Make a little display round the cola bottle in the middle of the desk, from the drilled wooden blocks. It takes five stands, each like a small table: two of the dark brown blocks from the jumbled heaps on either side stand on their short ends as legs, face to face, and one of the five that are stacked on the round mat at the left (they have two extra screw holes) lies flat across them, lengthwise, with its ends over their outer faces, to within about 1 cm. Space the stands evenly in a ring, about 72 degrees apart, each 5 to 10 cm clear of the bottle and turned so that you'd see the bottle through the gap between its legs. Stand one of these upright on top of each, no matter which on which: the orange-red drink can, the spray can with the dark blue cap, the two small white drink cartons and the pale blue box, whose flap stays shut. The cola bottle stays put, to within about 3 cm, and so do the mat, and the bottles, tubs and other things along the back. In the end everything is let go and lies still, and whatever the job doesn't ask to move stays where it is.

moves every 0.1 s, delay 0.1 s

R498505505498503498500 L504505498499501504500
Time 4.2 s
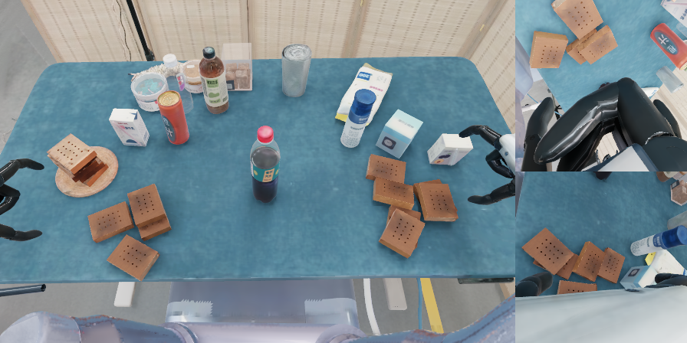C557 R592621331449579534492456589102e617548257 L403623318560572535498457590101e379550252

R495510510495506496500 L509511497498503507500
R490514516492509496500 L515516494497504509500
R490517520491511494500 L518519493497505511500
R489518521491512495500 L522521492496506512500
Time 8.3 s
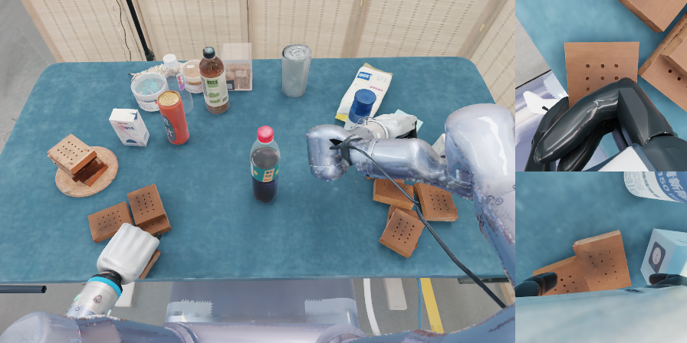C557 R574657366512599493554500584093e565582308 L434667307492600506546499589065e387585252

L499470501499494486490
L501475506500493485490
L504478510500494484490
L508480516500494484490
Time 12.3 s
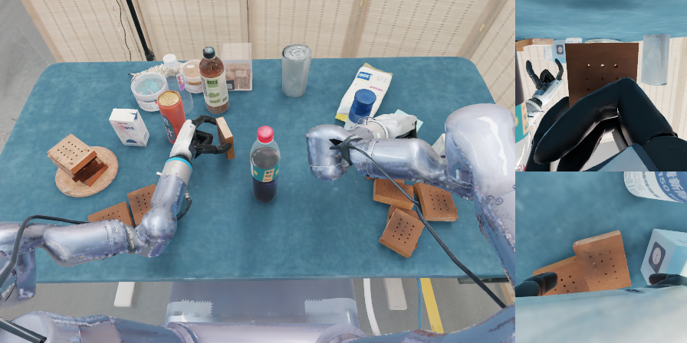C557 R574657366512599493554500584092e565582308 L477653378591515538462499592065e416602287

L504503504500500497490e507497509
L503502502e504496508
L502500501
hold
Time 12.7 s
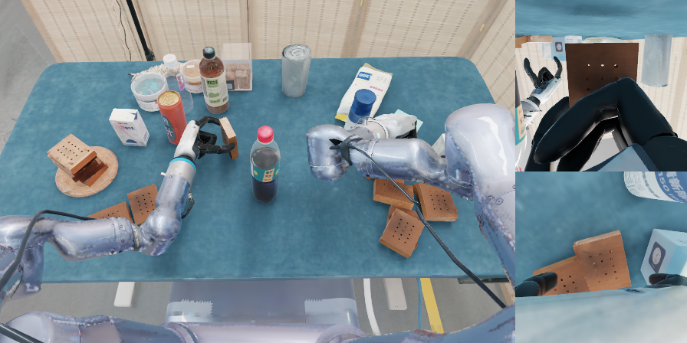C557 R574657366512599493554500584092e565582308 L478655379592512538462500592065e418602289

hold
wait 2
R500511500 L500503500502499501490
R499521500 L500506499503499502490
R498526499 L504508497
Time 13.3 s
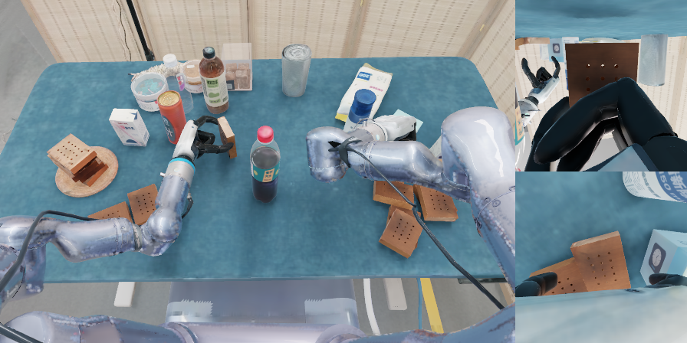C557 R574662366511599493555500584092e563584307 L477656379591513540460498592065e419602289

R499525500 L504508498502501501490
R500520500 L503507499e508499506
R499516500 L503507498e507497508
R500511501 L502505499
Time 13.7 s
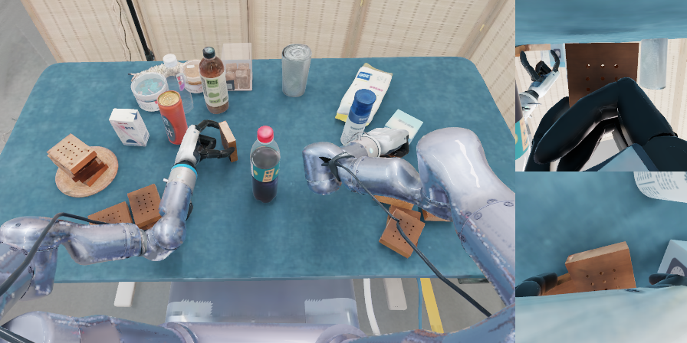C557 R574670365512599493555500584092e559589305 L479659379591513539461496592065e422603290

R499508501 L499504500
R500504501500500500460 L502502499500500500531
R499501500500500500460 L503501499500500499531
R500500500500500500460 L502500499500500499521
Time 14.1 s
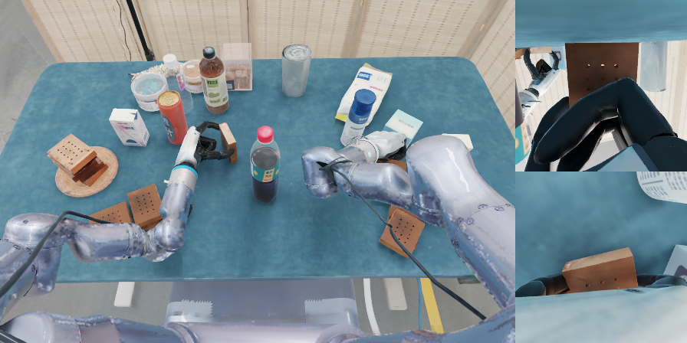C557 R574672366511599493555500584068e557591304 L478660379591513539461496592083e423603290

R500500500500500500460 L501501499500501500505
R500500500500500500460
hold
hold
